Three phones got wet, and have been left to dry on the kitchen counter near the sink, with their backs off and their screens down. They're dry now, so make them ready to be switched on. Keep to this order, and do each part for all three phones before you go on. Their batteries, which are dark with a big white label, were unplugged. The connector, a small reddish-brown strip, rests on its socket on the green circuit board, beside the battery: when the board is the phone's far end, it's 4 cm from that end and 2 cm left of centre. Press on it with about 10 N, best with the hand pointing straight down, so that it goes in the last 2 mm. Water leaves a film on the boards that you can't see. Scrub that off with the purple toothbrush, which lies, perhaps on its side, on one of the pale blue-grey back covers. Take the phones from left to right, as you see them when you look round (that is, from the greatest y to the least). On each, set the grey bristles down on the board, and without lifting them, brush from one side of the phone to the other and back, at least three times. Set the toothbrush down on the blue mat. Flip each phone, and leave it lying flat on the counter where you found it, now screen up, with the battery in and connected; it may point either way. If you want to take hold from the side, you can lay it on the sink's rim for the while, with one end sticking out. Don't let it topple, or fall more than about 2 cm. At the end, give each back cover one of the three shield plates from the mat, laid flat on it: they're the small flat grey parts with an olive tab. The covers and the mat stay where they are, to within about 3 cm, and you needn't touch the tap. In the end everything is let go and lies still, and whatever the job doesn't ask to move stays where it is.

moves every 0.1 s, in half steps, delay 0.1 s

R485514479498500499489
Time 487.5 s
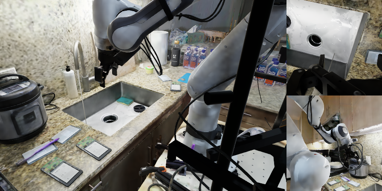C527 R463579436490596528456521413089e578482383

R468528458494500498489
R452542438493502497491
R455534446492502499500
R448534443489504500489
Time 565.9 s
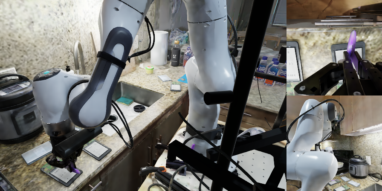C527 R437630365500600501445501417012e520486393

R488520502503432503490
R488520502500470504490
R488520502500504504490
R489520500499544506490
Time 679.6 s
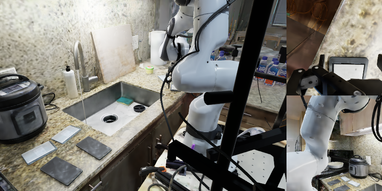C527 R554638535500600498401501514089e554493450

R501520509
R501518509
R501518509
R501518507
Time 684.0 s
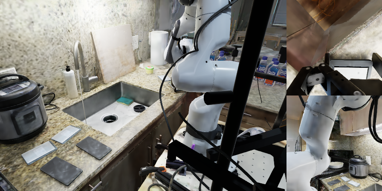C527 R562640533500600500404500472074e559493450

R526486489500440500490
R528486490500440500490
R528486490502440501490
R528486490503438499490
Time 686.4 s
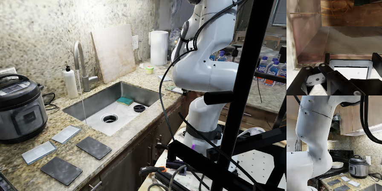C527 R572642529501600500442500419074e566493449

hold
hold
hold
hold
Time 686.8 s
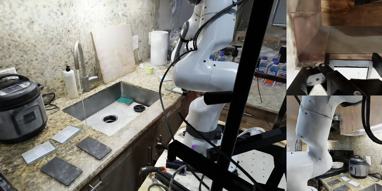C527 R572642529500600500442500419074e566493449

hold
R501498498499500502515
R501498498499500502515
R501498498499500502515
R499500497500502500507
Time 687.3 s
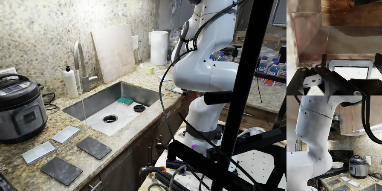C527 R572642530500600500442500418085e567493449

R497500497
R497500497
R497500497
R497500497
R497500497
R497500497
R497500497
R497506497
R498510495
R498516495500504500500
R499520497
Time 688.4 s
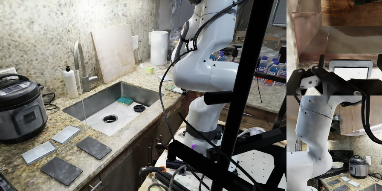C527 R572642529500600500442500419089e567493449

R500516500
R501512503
R502508505
R504506506
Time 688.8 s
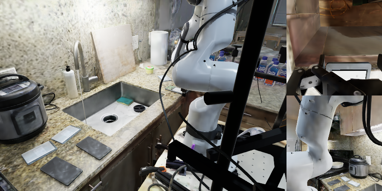C527 R572644528500600499441499419089e567494450

R503504508
R504504506
R502504505
R501504503
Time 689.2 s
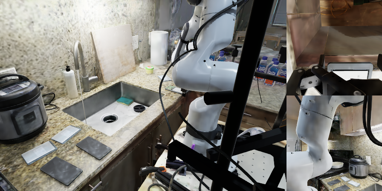C527 R572644529500600500441500420089e567494450

hold
hold
hold
hold
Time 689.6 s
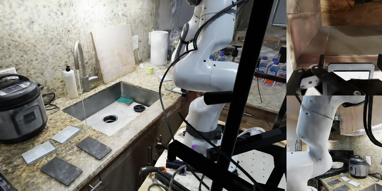C527 R572645529500600500440500420089e567494451

hold
R500498500500502500472
R500498500500502500472
R500498500500500500475
R500498500500500500485
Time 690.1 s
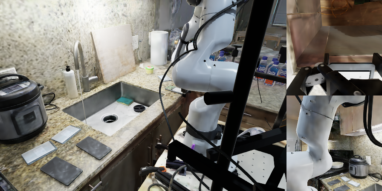C527 R572644529500600500440500420075e567494451

R500498500498500499486
R500498500500500500486
R500498500500500500486
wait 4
R500490500
R500482500
R500472500
R500460500
R498440499489492489490
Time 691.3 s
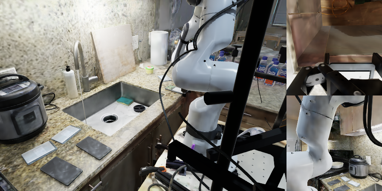C527 R572644530500600501440501420074e566494450

R495424496481484479490
R489412500477478468490
R490408504475476461490
R491410507477478458490
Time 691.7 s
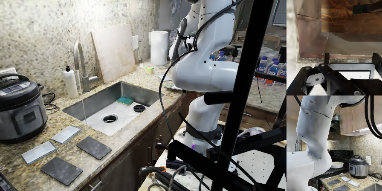C527 R571635529509599493446499416074e563491447

R495416507478478456490
R499422508478478454490
R500426511478480454490
R501430513479480452490
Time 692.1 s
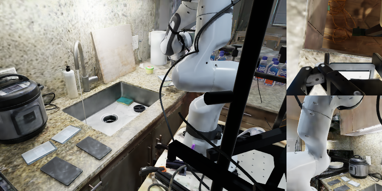C527 R568624530531594485457500410074e556490445

R500432515481482453490
R498438519482482451490
R498444521482484451490
R495450522482484449490
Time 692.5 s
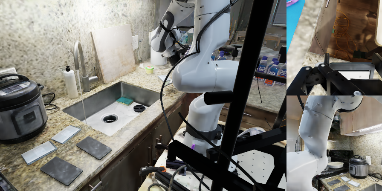C527 R566613530554582481466500406074e551490446

R494452525482486449490
R494456525485486448490
R491456527485488448490
R491460527486488446490
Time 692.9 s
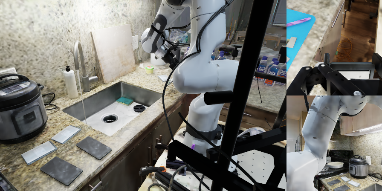C527 R564605531573565481474500403074e544494450

R488460528486490446490
R488464528489492445490
R486466527489494445490
R485472526489494445490
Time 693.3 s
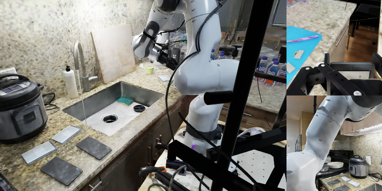C527 R562599533589543483481500402074e537500455

R485478526489496445490
R483486525490498446490
R483490525491498449490
R485496524494500454490
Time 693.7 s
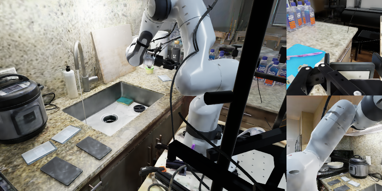C527 R559596535597519485485500401074e529509460

R486498522494500458490
R488498519495502465490
R489498517495504470490
R492498514496504474490
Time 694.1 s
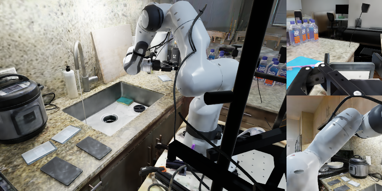C527 R557596537599500486486500401074e523518464

R495496513496504479490
R497504512495504485490
R499510508496504490490
R499514506496502494490
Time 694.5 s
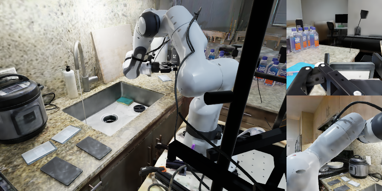C527 R556597537599492486486501401074e520524466

R499516506496502494490
R500516504498502495490
R500518504498502495490
R502514505
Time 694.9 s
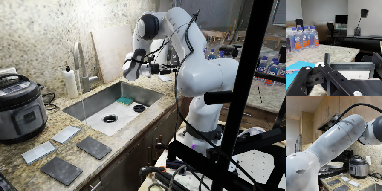C527 R556599538599491486486500401074e519526467

R502514505
R502516505
R502512505
R502514505
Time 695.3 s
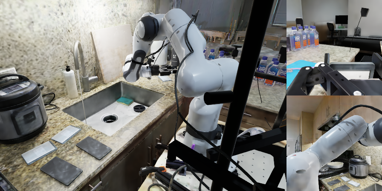C527 R556601538599491486486500401074e519528467

R503516503
R503512503
R503512503
R503512503
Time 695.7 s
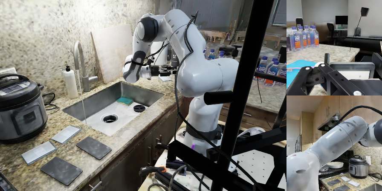C527 R555602538599490486486500401074e519529468

R503512503
R503512503
R503512503
R503512503
R503512503
R505512504
R505512504
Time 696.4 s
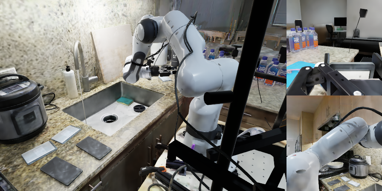C527 R555602538598489485485501401074e519530468

R505512504
R505512504
R498516506
R493518506
R483520508
R475524509
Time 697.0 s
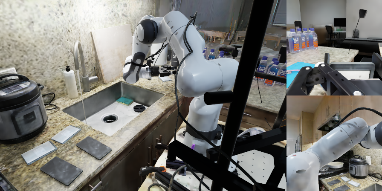C527 R555602538598488484484501401074e518531468

R466526509498500506490
R459526511499500508490
R455528509499500513490
R451530508499502517490
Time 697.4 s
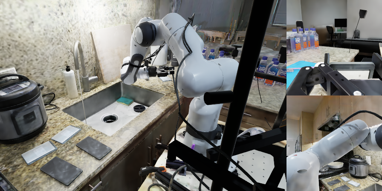C527 R551603539598488485485501401075e516534468

R450532505501502524490
R450534505501504529490
R453536504501502538490
R457536504502502542490
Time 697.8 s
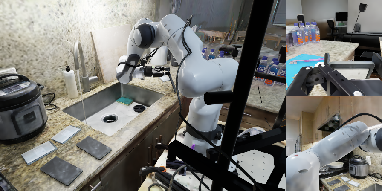C527 R544605540599495486486502401075e515535468

R462538503504504552490
R469538502505506559490
R474536504508510564490
R479532504509516567490
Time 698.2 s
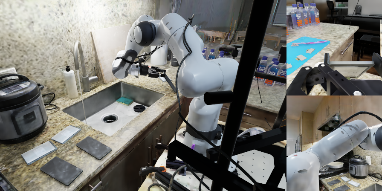C527 R537611542598515485485501401075e516533468

R481530505512520564490
R480530507513524562490
R480530511514526558490
R479530515515530556490
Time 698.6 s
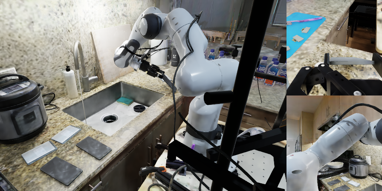C527 R535615544588542479476501403075e522527469

R479530519517534553490
R479528524518536551490
R481524529519538547490
R482522532520540545490
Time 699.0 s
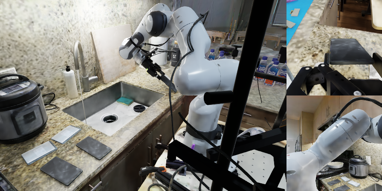C527 R534620548572562470461501408075e529525471

R483522534521542544490
R484522537522544540490
R489522541523544538490
R490522544524546536490
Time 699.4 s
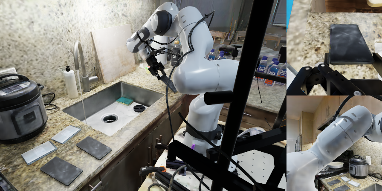C527 R535623553553577465443501418075e536525473

R495522543525546532490
R498520545526548531490
R505518544527548529490
R508516543528548527490
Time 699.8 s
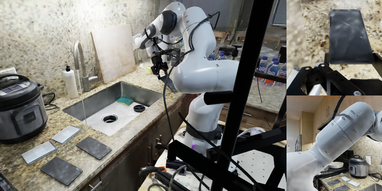C527 R537627560534587465426502433075e543526475

R514514539527550524490
R519514532527550522490
R524512525527550518490
R526508520528550516490
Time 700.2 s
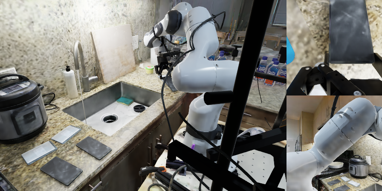C527 R542631567517594471412502453075e550525476

R532500511529550514490
R534494506528550512490
R542490498527552509490
R546490494527552507490
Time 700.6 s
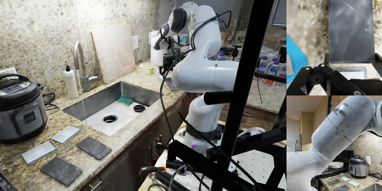C527 R548635573506598481403502476075e556523475

R549490488525552506490
R548490484526550505490
R534486477518538503490
R526484474516532503490
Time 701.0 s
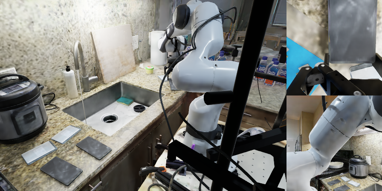C527 R557638575501600493400502501075e560519473

R520482474514528502490
R510486476510520502490
R503490477506512502490
R496492479503506503490
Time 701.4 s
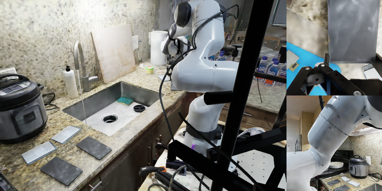C527 R561639575502600498401502513075e561516471

R494496482503504503490
R494498484
R494500484
R493500486
